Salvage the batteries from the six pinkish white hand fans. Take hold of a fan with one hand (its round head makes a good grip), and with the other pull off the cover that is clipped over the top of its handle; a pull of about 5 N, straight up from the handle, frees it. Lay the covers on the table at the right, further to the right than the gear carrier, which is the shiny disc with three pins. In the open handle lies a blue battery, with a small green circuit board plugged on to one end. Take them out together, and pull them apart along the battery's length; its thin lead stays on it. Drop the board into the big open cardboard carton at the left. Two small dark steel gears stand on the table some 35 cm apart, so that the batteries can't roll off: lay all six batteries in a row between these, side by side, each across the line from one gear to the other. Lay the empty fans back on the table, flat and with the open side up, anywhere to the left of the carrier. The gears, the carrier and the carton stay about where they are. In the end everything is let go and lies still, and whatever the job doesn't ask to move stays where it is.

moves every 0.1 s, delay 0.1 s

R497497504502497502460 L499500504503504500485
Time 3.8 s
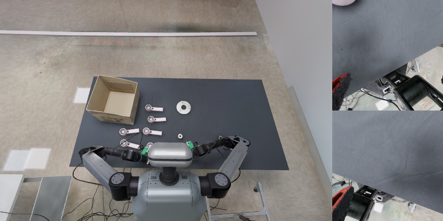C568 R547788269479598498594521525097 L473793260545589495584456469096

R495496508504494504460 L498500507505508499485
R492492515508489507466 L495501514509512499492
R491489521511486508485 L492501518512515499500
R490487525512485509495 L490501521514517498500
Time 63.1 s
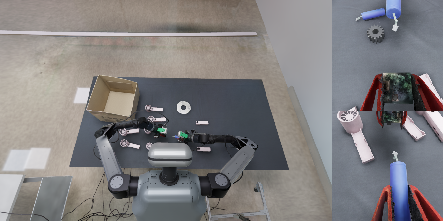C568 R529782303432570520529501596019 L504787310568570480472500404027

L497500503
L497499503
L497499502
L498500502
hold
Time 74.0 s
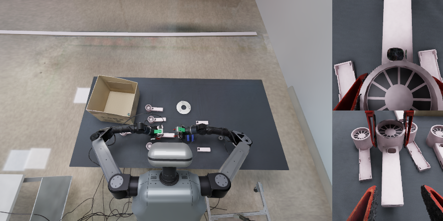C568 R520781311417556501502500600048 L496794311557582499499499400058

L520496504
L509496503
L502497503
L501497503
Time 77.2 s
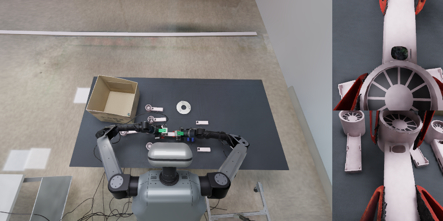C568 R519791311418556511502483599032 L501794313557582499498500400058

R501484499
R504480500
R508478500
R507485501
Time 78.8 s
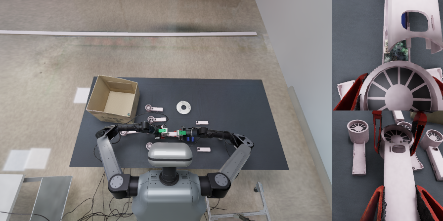C568 R523782310417555510500484599032 L501794313557582499498500400058

R552504487498501500490
R559509476495502499490
R560512469494503499490
R558513462495503499490
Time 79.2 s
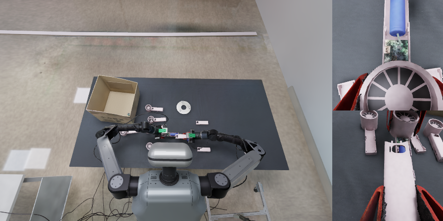C568 R541783303417555508499485599032 L501794313557582499498500400058

R557514461495504499490
R557514460494503499490
R557514460493503499490
R558515459493503498490
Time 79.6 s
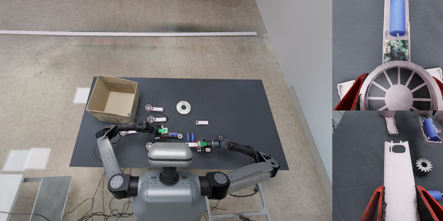C568 R561787287416554506500489599032 L501794313557582499498500400058

R559517459494503498490
R552526463494503498490
R546535468493503498490
R528540478494501498490
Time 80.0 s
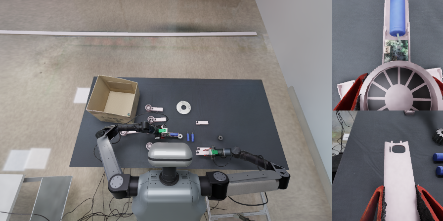C568 R583796271416555504502495600032 L501794313557582499498500400058

R514542487495501499490
R501534493497500501490
R497527495
R497518497
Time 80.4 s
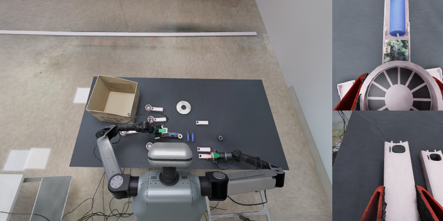C568 R587808269417556503503499600032 L501794313557582499498500400058

R498512498
R499507498499499500514
R499504498499499500511
R499503499500500500508
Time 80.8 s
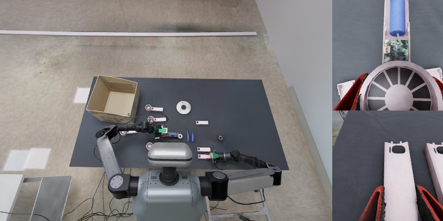C568 R587811268417555502502500600042 L501794313557582499498500400058

R500502499
R500502498
R500502499
R500502499
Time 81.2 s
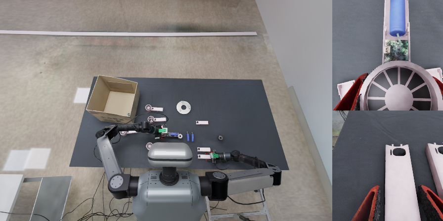C568 R587811268417555502503500600042 L501794313557582499498500400058

hold
hold
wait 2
R500488500
R500476500
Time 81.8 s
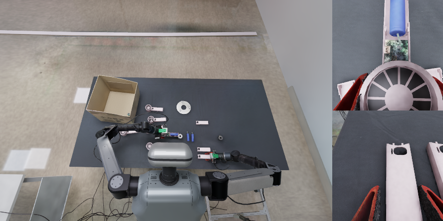C568 R586811268417555502503500600042 L501794313557582499498500400058

R498458504500499498500
R496446509501500497500
R481449525503500496491
R468460536503500495491
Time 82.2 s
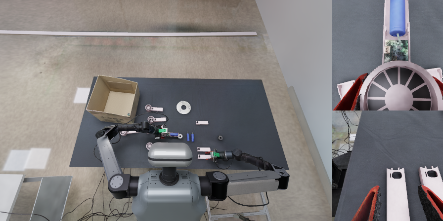C568 R584796269418558500503504600040 L501794313557582499498500400058

R454473546505498497495
R447483548504497498500
R443487549504496498500
R442487547504496498500
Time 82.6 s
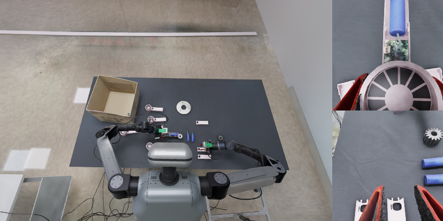C568 R566788289423564502505503600034 L501794313557582499498500400058

R442487545503496498500
R442488544503496498500
R439490537503497497500
R437492529502497497500
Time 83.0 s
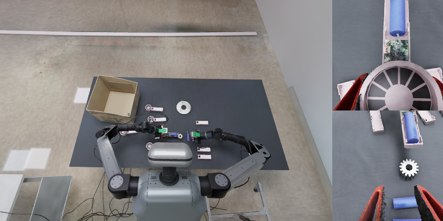C568 R548785304426567502504502600034 L501794313557582499498500400058

R441494516502496498500
R447496507502497498500
R460497501501498498500
R469497499
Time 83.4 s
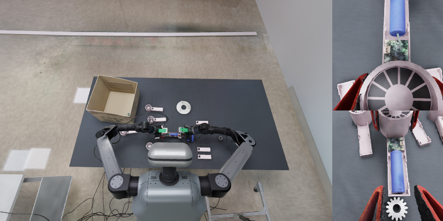C568 R526783310428570501502501600034 L501794313557582499498500400058

R484498500
R494499500
R500499502
R502499502
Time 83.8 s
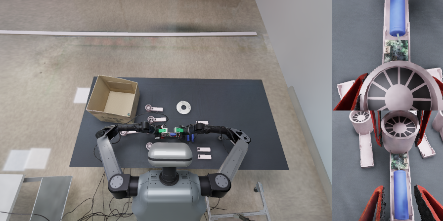C568 R521783310428570500501501600034 L501794313557582499498500400058

R502499502
R502500502
R501499502
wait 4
R498511502
R496522503
R495525500
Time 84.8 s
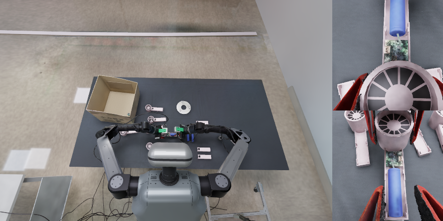C568 R522785312429571502502500600034 L501794313557582499498500400057

R494523496499499500500
R496516497500500500493
R497510497500500500493
R497505497
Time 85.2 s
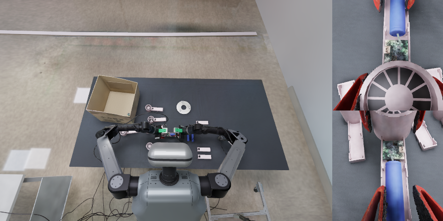C568 R521792312430571502502499600029 L501794313557582499498500400057

R497502498
R498501498499499501473
R498501498499499501473
R499501499500500500482
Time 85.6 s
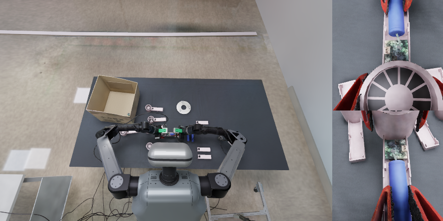C568 R521793312430571502502500600019 L501794313557582499498500400057

R499501499500500500482
R499500499500500500482
R499497499
R499494499
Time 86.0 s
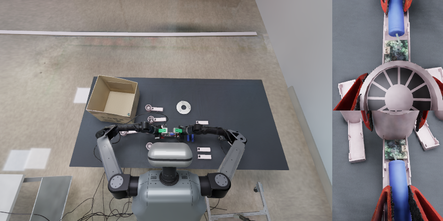C568 R521793312430571502502500600019 L501794313557582499498500400057

R499491500
R499488499
R502480500
R505473500500499501490 L498501501
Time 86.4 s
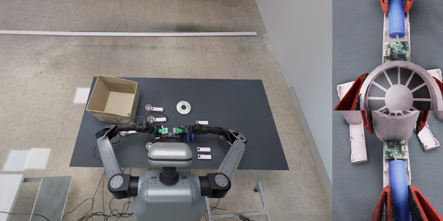C568 R521791312430572501502501600019 L501793313557582499498500400057

R511475501
R516482503
R513490502
R506495502
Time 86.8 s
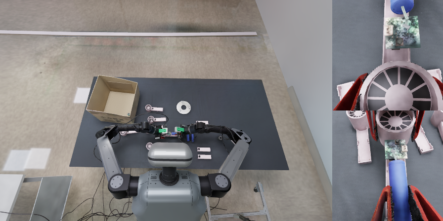C568 R524784312429571500502501600019 L501793313557582499498500400057

R502497500
R501497500
R500497500
R501497500
R501498500
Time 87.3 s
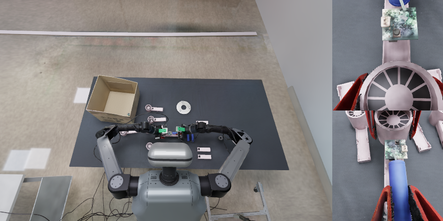C568 R525783312429571501502501600019 L501793313557582499498500400057

hold
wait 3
L497500488
L495500477
L490500457
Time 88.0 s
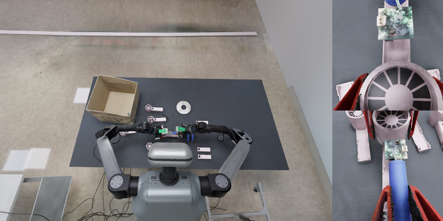C568 R525783312429571501502501600019 L501793310557582499498500400057

L486502446
L483503435499499499490
L481503431
L482510431
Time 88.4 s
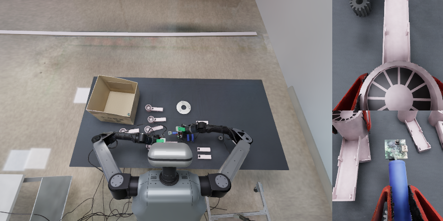C568 R525783312429571501502501600019 L497792290558581501499502400057

L483517435
L488530455497499500490
L493540472496499500490
L496537487497499500490
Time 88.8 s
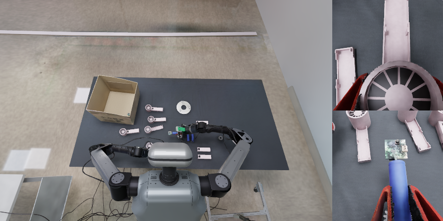C568 R525783312429571501502501600019 L491802271558581501499502400057

L498529492
L499518495
L499512497
L501506498499500500521
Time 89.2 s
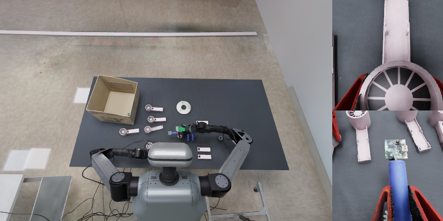C568 R525783312429571501502501600019 L490810269558582500499501400057

L501503499499500500521
L501501499500500500517
hold
hold
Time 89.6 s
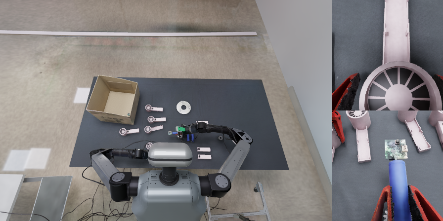C568 R525783312429571501502501600019 L490811269558582500500500400077

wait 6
L500489501
L500478501
L501459503501501498500
L500448506
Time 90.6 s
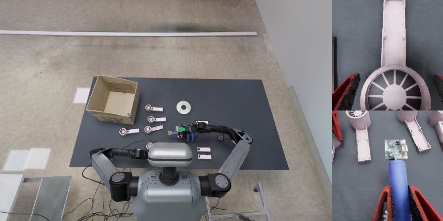C568 R525783312429571501502501600019 L491806268558581499500499400077

L504447525502501497468
L508451542503500495468
L512465561505499495482
L515478569505500495500
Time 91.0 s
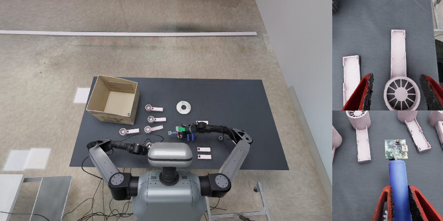C568 R525783312429571501502501600019 L494788276563578497499497400047

L516484569504500495500
L517485565502499495500
L515487555502499496500
L514488546502499497500
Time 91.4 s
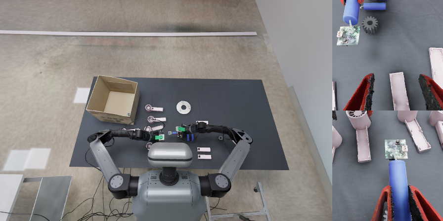C568 R525783312429571501502501600019 L500783300568573499499499400046

L512490533501500497500
L510492526
L505495514
L503496506
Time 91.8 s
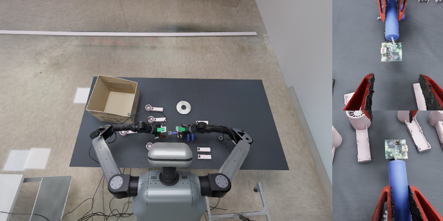C568 R525783312429571501502501600019 L504781312570572500500500400046

L501497501
L501497501
L500497501
L500498501
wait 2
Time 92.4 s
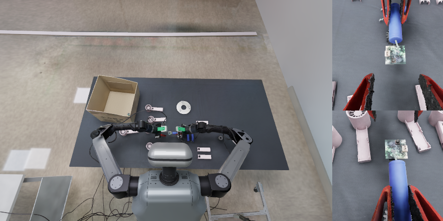C568 R525783312429571501502501600019 L504780313570571500500500400046

hold
L508505501
L516510501
L524515499
L528518495
L524516494
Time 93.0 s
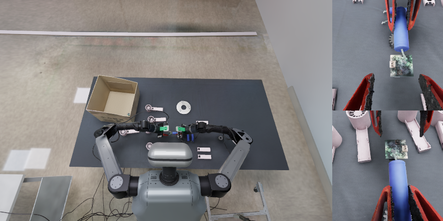C568 R525783312429571501502501600019 L510783314570571501500501400046

L520512494
L510508496
L504505497
L500503499500500500460
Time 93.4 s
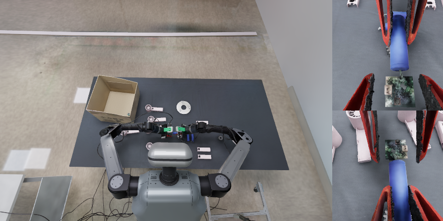C568 R525783312429571501502501600019 L516786313571570500499500400046

L500503499500500500460
L500503499499500500469
L499503500500500501474
L499503500500500500474
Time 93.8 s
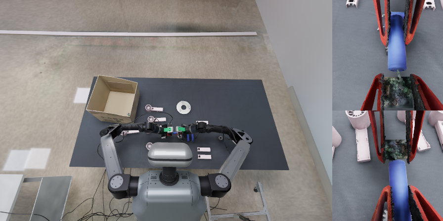C568 R525783312430571501502501600019 L516786313571570499499500400027

L499502500500500500474
R502500499 L495502500
R505499499 L492501500
R507500500 L490501500
R509500501 L486502501
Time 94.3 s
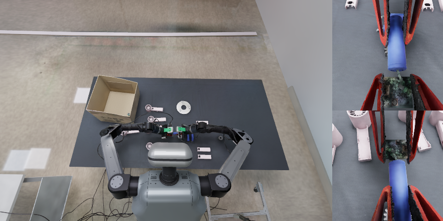C568 R526783311429571500501501600019 L516786312572569499498500400027

R512501502 L481503502
R515502503 L477505502500498503490
R518504504 L473506504500498504490
R522506506501503498490 L469508506500497504490
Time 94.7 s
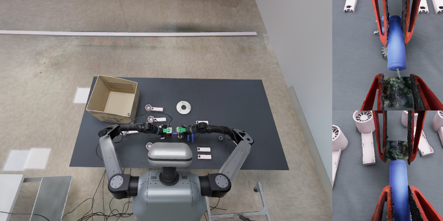C568 R525781310427568499499501600019 L515784311574567498496500400027

R520506507500503497490 L466508507500497504490
R508503504 L477501502
R501501502 L488499500
R501502501 L495498499
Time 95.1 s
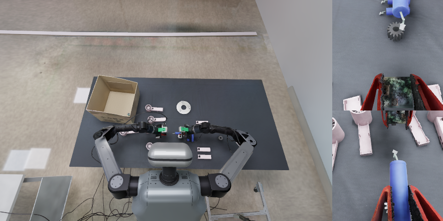C568 R531782311429570501502501600019 L504788314570572500500501400027

R501502501 L500497498
L501497498
L501497498
L501497498
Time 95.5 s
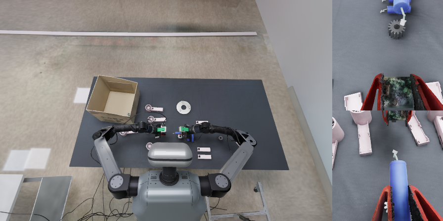C568 R531782311429570501502501600019 L504788314570571500500501400027

L500498498
hold
hold
hold
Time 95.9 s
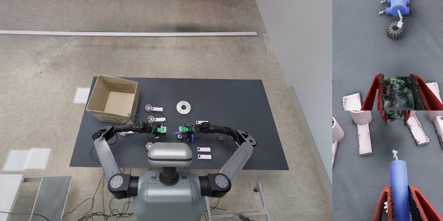C568 R531782312429570501502501600019 L504787313570571500499501400027

hold
R504501500500505501490 L493492504500499500490
R509503500500510501490 L485484508
R518505497499516501490 L472471517501497499490
R525506496498521501490 L463462523501495498490
R529507495498524502490 L455456528502494499490
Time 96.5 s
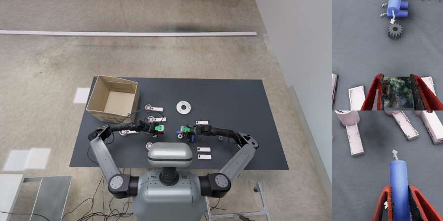C568 R535783313430570513520501598019 L498780315572569499500499400027

R531508495498525502490 L451453531503493499490
R531508494498525502490 L450450531503493499490
R531508494498525501490 L449451531502493499490
R531509494498525501490 L447453534502493499490
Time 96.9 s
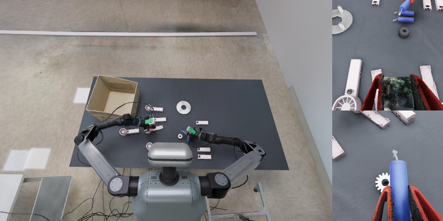C568 R546786312436568537554505584019 L482762323574567503505499400027

R531508494498525501490 L446456534502493499490
R530508493498525501490 L443461534502492499490
R529508493498525501490 L441465533502493499490
R528510493498525502490 L439472534501493499490
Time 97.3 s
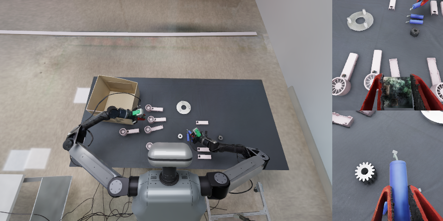C568 R558789312453568556581509558019 L463747335576565508511500401027

R527511493498525502490 L438477534501493499490
R525515493498524501490 L439486533501493498490
R521518494498524502490 L440492533501493498490
R512522495497523502490 L446498529500494499490
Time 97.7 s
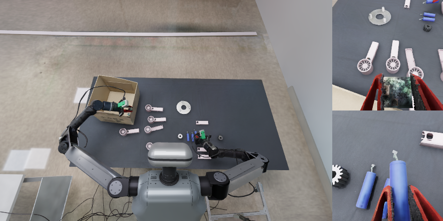C568 R570794310475568569597512523019 L440740348576563515518501402027

R506524495497521502490 L454500525499495499490
R499526497499513502490 L468501519499497499490
R497528497500507502490 L477502516
R499524498499504501490 L490502509499500499522
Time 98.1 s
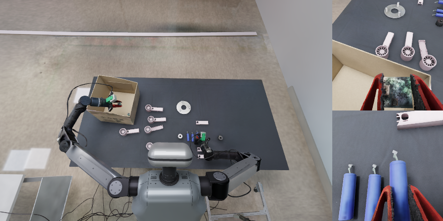C568 R573805310491569572599515497019 L420739357576562520524501403027

R499519498 L500502504499500499522
R499512499 L503503500499501500517
R499507500 L503502500
R499504499500500501514 L502502500
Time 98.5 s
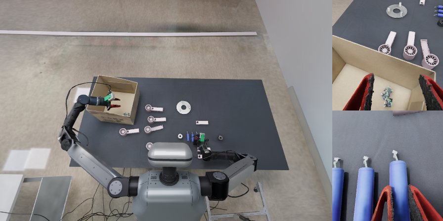C568 R573810309493570571599514496019 L419739358577561520525501403047

R499502500500500501509 L502502500
R499501500500500500506 L501502500
hold
hold
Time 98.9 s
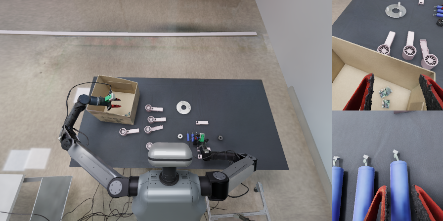C568 R572811309492570571599515496028 L420740358577561519524500403047

hold
hold
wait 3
R500488499 L499500489500498501535
R500476499 L498499479499497502535
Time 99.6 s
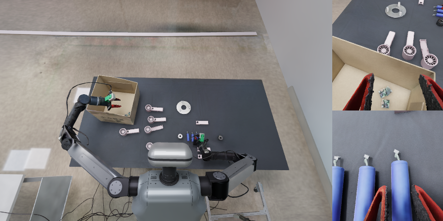C568 R572810309492570571599515496028 L421740358576562519524500403054

R498463500502491501500 L493498461499495503520
R498456503504482500500 L487496451499492504500
R493456502505478499521 L483498441499491505500
R485458501506476499521 L481502438500490505500
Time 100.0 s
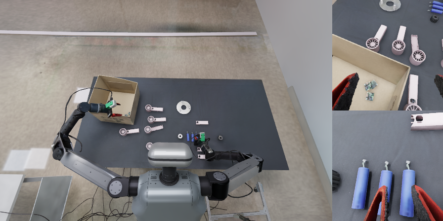C568 R569797308479568570598515514032 L421741343572566520530497405081

R470468500506475501511 L480515440500490505500
R463478500506475501500 L479527445499490505500
R456486498505474501500 L480544457497490505500
R452490498505474501500 L481556467496489505500
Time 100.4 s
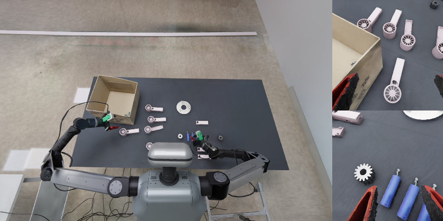C568 R554786307451562561583511555048 L415750321563572529542500409081

R452492499505474501500 L484564478495490505500
R451492498505474502500 L487567484495491504500
R452491499505474502500 L490566489495492504500
R452491499505475501500 L491565491494493504500
